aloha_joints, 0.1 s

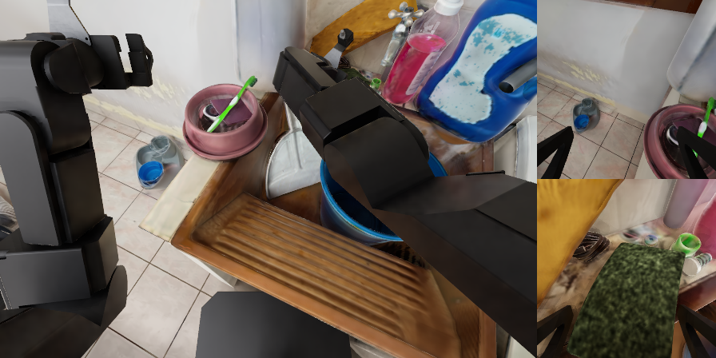R joints -55 -13 23 -28 -30 -70 19, 762 -160 308, 52 -59 -62, -75 -66 1, 100. L joints 20 -15 3 121 14 5 -78, 583 272 500, 88 0 -48, 0 -100 -1, 100. Torso joints 14. Base. Camera 216 24 742, 49 0 -87, 0 -100 0
[0.345, -0.270, 0.047, 2.103, 0.251, 0.092, -1.368, 1.00, -0.951, -0.227, 0.406, -0.497, -0.516, -1.224, 0.336, 1.00, 0.014, 0.000, 0.000, 0.000]

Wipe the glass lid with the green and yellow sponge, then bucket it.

[0.345, -0.270, 0.047, 2.103, 0.251, 0.092, -1.368, 0.99, -0.951, -0.226, 0.411, -0.504, -0.516, -1.224, 0.337, 1.00, 0.014, 0.000, 0.000, -0.001]
